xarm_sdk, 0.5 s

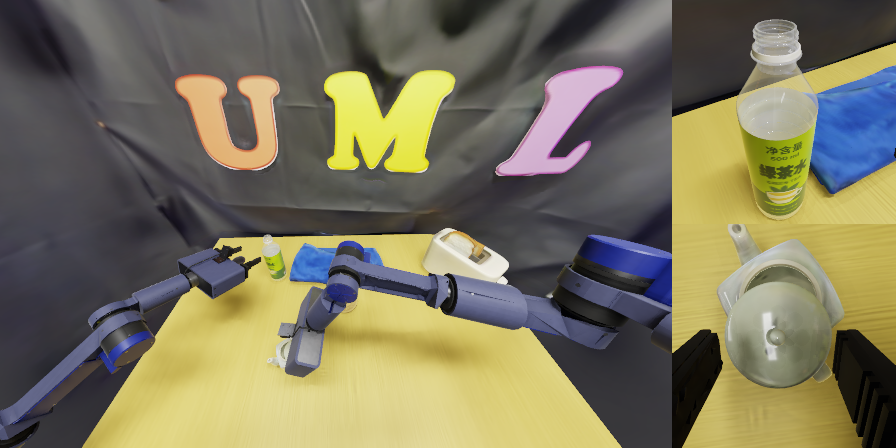R 534 100 124, 4 39 -92, 100 -9 0, 40. L 749 276 209, 81 -47 -34, -50 -87 0, 81. Base. Camera 359 -1 651, 78 0 -63, 0 -100 0
right.set_servo_cartesian([533.8, 99.8, 123.6, -180.0, -22.9, 84.7])
right.set_gripper_position(413)
left.set_servo_cartesian([748.7, 276.1, 208.6, -179.3, -70.0, -30.7])
left.set_gripper_position(843)
base.move(0.0, 0.0, 0.0)

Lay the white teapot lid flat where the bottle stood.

right.set_servo_cartesian([531.8, 100.8, 119.0, -179.9, -22.4, 85.1])
right.set_gripper_position(417)
left.set_servo_cartesian([748.7, 276.2, 208.6, -179.1, -70.0, -30.8])
left.set_gripper_position(847)
